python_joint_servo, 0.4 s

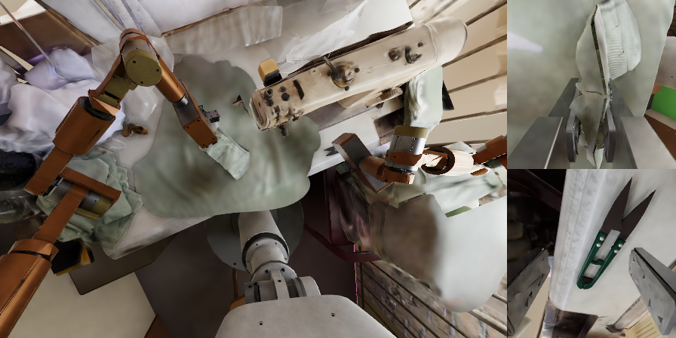R joints 135 -74 -138 -115 45 123 -48, 272 -268 56, 14 -19 -97, 81 59 0, 46. L joints 48 92 -58 -81 -68 107 -1, 347 142 82, -48 -31 -82, -74 -36 56, 8. Camera 276 73 680, -4 -7 -100, -6 -100 8
right.servo_j([2.359, -1.284, -2.406, -2.011, 0.783, 2.150, -0.830])
right.gripper.move(0.046)
left.servo_j([0.831, 1.600, -1.016, -1.418, -1.179, 1.870, -0.021])
left.gripper.move(0.008)

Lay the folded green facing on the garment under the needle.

left.servo_j([0.815, 1.572, -1.006, -1.317, -1.176, 1.868, 0.030])
left.gripper.move(0.000)
